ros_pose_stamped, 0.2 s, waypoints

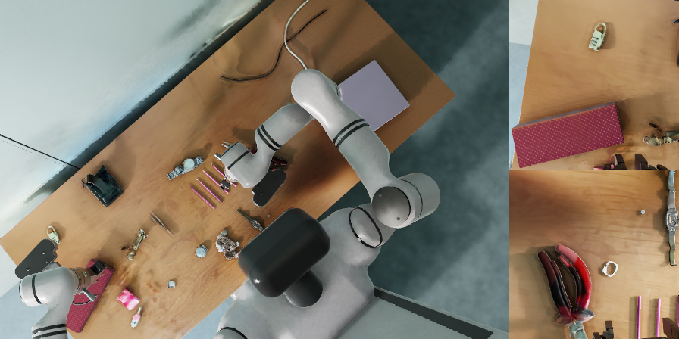R 289 -63 59, 10 3 -99, -19 98 1, 62. L 312 355 128, 1 0 -100, 11 -99 0, 18. Camera 114 11 1419, 11 -9 -99, -66 -75 0
right_pose: {position: {x: 0.2890, y: -0.0628, z: 0.0594}, orientation: {x: -0.094, y: 0.994, z: 0.011, w: 0.053}}
right_gripper: {position: 0.0621}
left_pose: {position: {x: 0.3123, y: 0.3554, z: 0.1275}, orientation: {x: -0.998, y: -0.056, z: -0.003, w: 0.000}}
left_gripper: {position: 0.0181}

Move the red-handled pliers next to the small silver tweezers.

right_pose: {position: {x: 0.2874, y: -0.1261, z: 0.0593}, orientation: {x: -0.126, y: 0.986, z: 0.016, w: 0.105}}
right_gripper: {position: 0.0642}
left_pose: {position: {x: 0.3122, y: 0.3554, z: 0.1275}, orientation: {x: -0.998, y: -0.056, z: -0.004, w: 0.000}}
left_gripper: {position: 0.0191}
